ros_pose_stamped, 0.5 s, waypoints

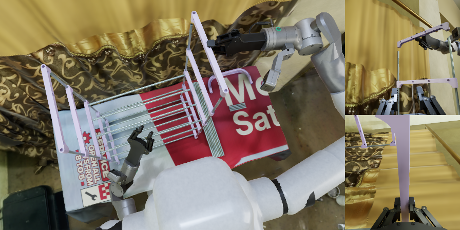R 405 -130 684, 16 99 -1, 3 0 100, 13. L 272 96 462, 55 -55 63, -74 -67 7, 31. Camera 121 44 1231, 23 -6 -97, -25 -97 0
right_pose: {position: {x: 0.4053, y: -0.1300, z: 0.6837}, orientation: {x: 0.068, y: 0.706, z: 0.704, w: 0.043}}
right_gripper: {position: 0.0129}
left_pose: {position: {x: 0.2722, y: 0.0962, z: 0.4618}, orientation: {x: 0.406, y: -0.147, z: 0.819, w: 0.378}}
left_gripper: {position: 0.0307}

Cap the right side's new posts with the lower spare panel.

right_pose: {position: {x: 0.4006, y: -0.1249, z: 0.6769}, orientation: {x: 0.050, y: 0.709, z: 0.702, w: 0.049}}
right_gripper: {position: 0.0000}
left_pose: {position: {x: 0.2722, y: 0.0963, z: 0.4619}, orientation: {x: 0.406, y: -0.147, z: 0.819, w: 0.378}}
left_gripper: {position: 0.0308}
